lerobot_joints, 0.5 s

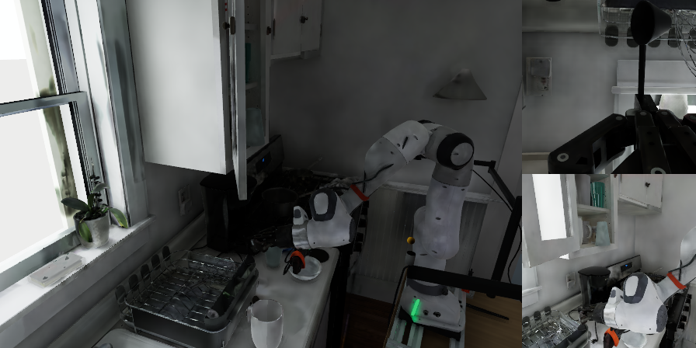R joints 19 -5 23 -133 -120 146 136, 523 381 257, 93 19 -32, -20 98 -1, 3. Camera -2 1187 879, 47 -80 -37, -86 -51 0
{"j1.pos": 18.5, "j2.pos": -5.1, "j3.pos": 23.0, "j4.pos": -133.5, "j5.pos": -120.3, "j6.pos": 146.3, "j7.pos": 136.2, "grip.pos": 3}

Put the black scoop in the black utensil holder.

{"j1.pos": 20.2, "j2.pos": 3.4, "j3.pos": 25.1, "j4.pos": -135.0, "j5.pos": -130.4, "j6.pos": 133.3, "j7.pos": 147.5, "grip.pos": 0}
